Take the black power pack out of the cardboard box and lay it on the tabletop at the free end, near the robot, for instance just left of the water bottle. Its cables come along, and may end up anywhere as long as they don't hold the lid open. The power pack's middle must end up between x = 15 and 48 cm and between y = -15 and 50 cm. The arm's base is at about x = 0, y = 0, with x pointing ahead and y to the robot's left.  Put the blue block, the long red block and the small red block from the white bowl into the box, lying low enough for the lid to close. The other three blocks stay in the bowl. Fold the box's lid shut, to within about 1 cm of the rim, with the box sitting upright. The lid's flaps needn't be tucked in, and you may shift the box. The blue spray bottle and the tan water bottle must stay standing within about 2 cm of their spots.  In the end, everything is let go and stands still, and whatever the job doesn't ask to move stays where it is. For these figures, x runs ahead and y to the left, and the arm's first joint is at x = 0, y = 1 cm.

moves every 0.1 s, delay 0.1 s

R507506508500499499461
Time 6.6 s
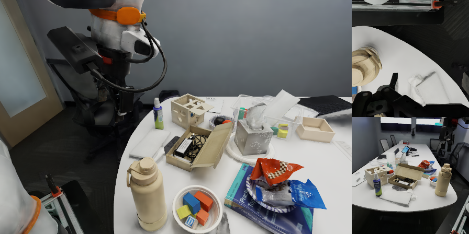C532 R456552344469595506435475572088e391479257

R514512517500498498461
R522519527500497497463
R527524533499496497473
R529526536499495497482
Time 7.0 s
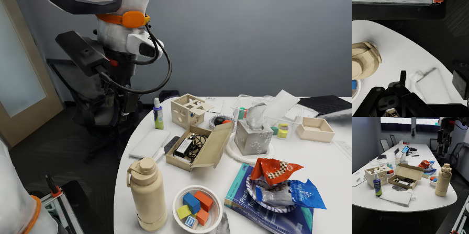C532 R459555347472596506435476572063e394477259

R531525538499495497491
R533523539499495497500
R534522540499495497500
R526515531499496498500
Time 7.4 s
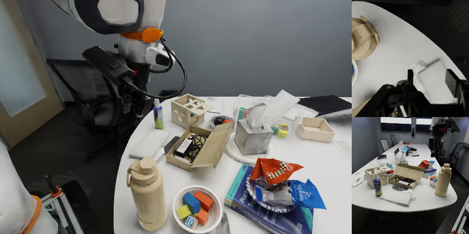C532 R466563357475597505432478570049e402472268

R526516531499495497500
R528517532499495496500
R531519536499495496500
R525515528499496497500
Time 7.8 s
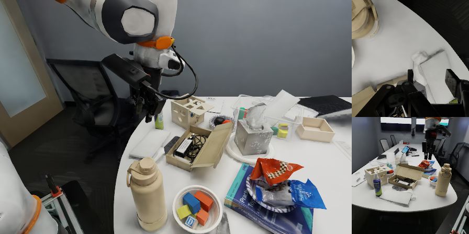C532 R474569366477597505429480568049e411468278

R527517530499495497500
R530518532499495496500
R533520536499495495500
R526516529499496496500
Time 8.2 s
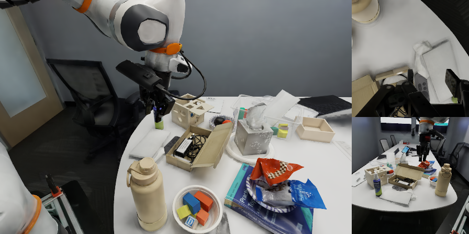C532 R479574372479598504427482566049e418467286

R527518530499495496500
R529519532499495496500
R532520536499495495500
R526516530499496496500
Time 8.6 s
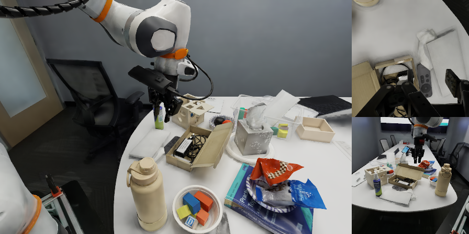C532 R487580381483598503424485564049e426467296

R527518531499495497500
R529519533499495496500
R533521536500495495500
R527517530500496496500
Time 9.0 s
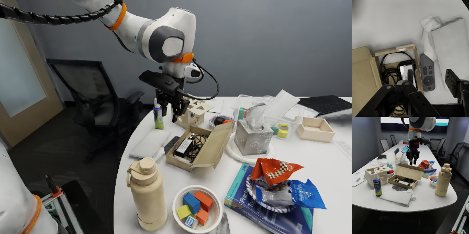C532 R492585388485599502423487562049e432468303

R526521530500496496500
R527524531499495496500
R529528534500495495500
R524522528500495496500
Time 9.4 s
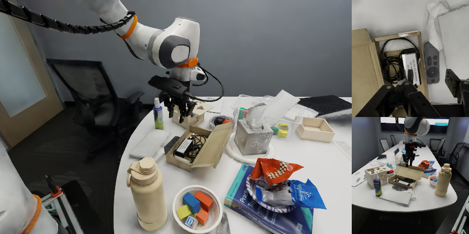C532 R498591395488599501421490560049e439471311

R523527527500495496500
R523530526500495496500
R523532526500495495500
R522538525500495495500
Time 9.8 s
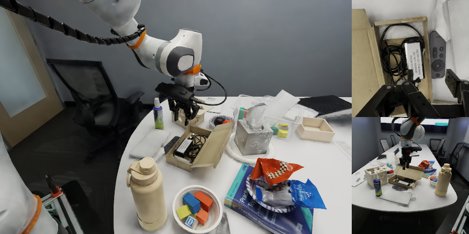C532 R504601402491600501418492557049e445476320

R521542525500495495500
R519538522500495495500
R516536518500495495500
R514532515500496496500
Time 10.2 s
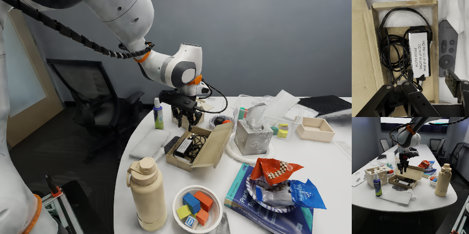C532 R508613406495600500416495554049e451482327

R513527513500496496500
R512522511500497496500
R511518510500497496500
R510514509500498496500
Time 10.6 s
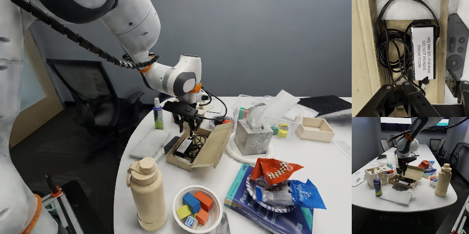C532 R509621408496600500415497552049e454486331

R510511507500498497500
R510510506500498497500
R510509506500498497500
R509509506500498497500
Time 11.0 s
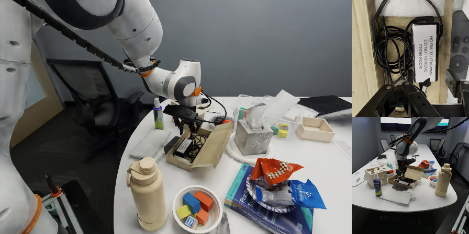C532 R509624409497600500414498551049e455488333

R509509506500498497500
R509506505500499497500
R508504505500499497500
R508501504500499497500
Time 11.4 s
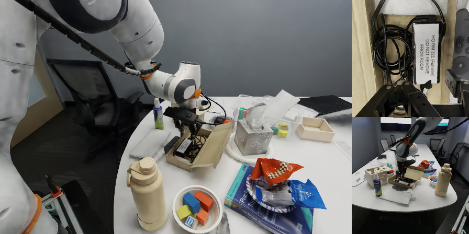C532 R510626409497600499414498551049e456489334

R508500504500499497500
R508499504500499497500
R508499504
R506500504
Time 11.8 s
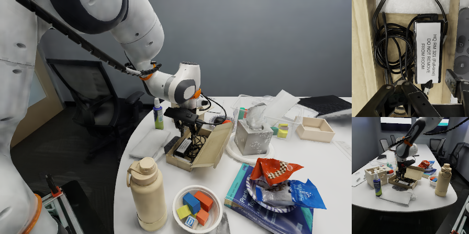C532 R510626410498600499413499550049e456490335

R504500503
R502501502
hold
hold
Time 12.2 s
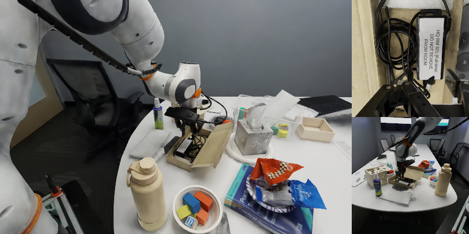C532 R512626411500600499413500549049e455490335

hold
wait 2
R497504499500499500500
R495510499500498500500
R494513499
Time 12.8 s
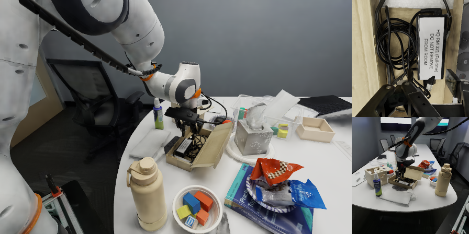C532 R512627411500600499413501549049e456491336

R494515499
R494512499
R495509499
R495506499
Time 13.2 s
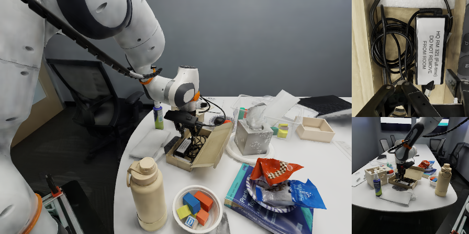C532 R510631411500600499413501549049e456492337

R495505500
R496506499
R496507499
R497508498
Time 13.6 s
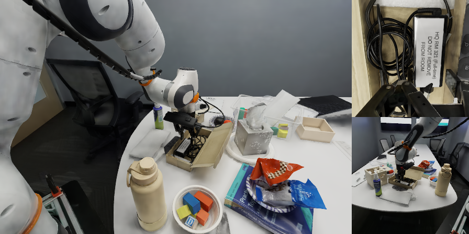C532 R510632411500600499412501548049e456493338

R498509498
R499509498
R499510498
R498509498
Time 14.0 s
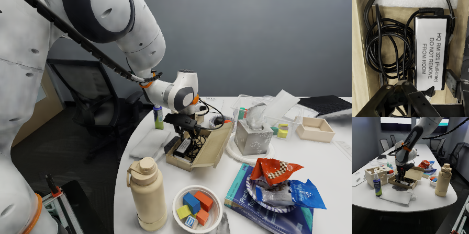C532 R510635411500600499412501548049e457494339

R499507499
R499507499
R499507499
R498507499
R499507499
R499506499
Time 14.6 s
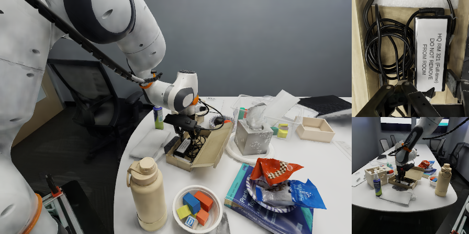C532 R510635411500600499412501548049e457494339

R499502499
R499502499
R499502499
R499502499
R499502499
R499502499
R499502499
R499502499
R499502499
R499501499
R499501499500500501460
R499501499500500501460
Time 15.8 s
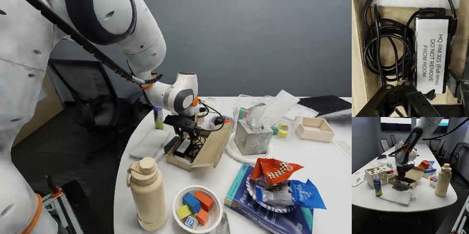C532 R510636411500600499412501548047e457495339

R499501499500500501460
R500501499500500501460
R500501499500500501460
R500501499500500500460
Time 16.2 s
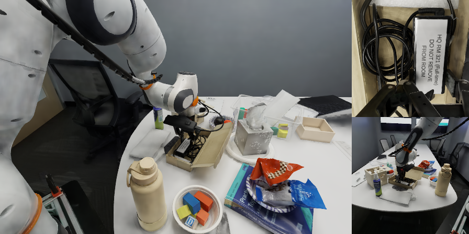C532 R510636411500600499412501548046e457495339

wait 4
R500501497500504500490
R501500496500508500490
R501500495500510500490
R501500494500512500490
R501499494499510501490
